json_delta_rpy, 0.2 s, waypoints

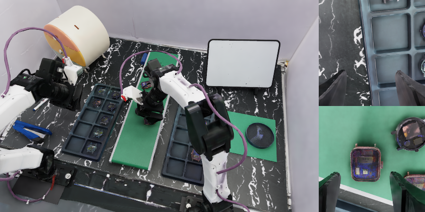R 283 -8 76, -19 45 -87, 94 35 -2, 56. L 237 283 117, 51 -5 -86, -10 -99 -1, 53. Camera -192 -159 888, 54 13 -83, 23 -97 0

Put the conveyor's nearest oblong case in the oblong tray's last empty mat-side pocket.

{"right": {"position": {"x": -0.2, "y": 1.0, "z": -10.2}, "rotation": {"roll": -0.2, "pitch": -0.2, "yaw": -0.3}, "grip": 0.63}, "left": {"rotation": {"roll": 0.0, "pitch": -0.1, "yaw": 0.0}}}
